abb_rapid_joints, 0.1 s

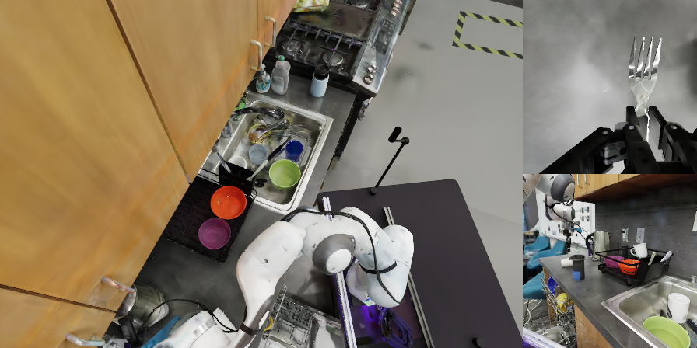R joints -28 42 56 -92 -35 114 -90, -196 647 227, -1 -1 -100, 59 -81 0, 17. Camera -182 421 1445, 45 -4 -89, -10 -99 0
MoveAbsJ [-27.7,42.3,56.5,-92.2,-35.4,113.9,-90.0], vmax, fine, tool0;
g_MoveTo 17.0;

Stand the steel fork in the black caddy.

MoveAbsJ [-27.8,42.1,56.5,-92.3,-35.5,113.8,-89.9], vmax, fine, tool0;
g_MoveTo 0.0;
